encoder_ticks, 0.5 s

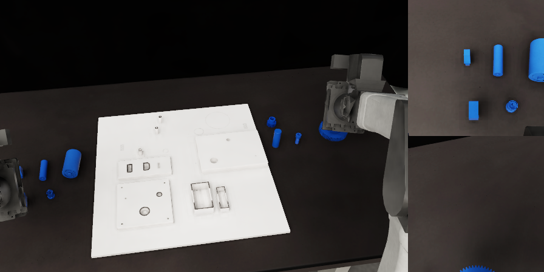R joints -16 108 73 -5 0 1, 474 -386 77, 73 -21 -65, -28 -96 -1, 30. L joints 6 84 47 -7 0 0, 365 287 68, 71 7 -70, 10 -100 0, 29. Camera -121 10 706, 69 -12 -71, -16 -99 0
1863,3275,2876,1988,2046,2055,30,2113,3004,2582,1964,2049,2050,29

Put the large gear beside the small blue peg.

1862,3327,2839,2059,2042,2050,0,2113,3004,2582,1964,2049,2050,29
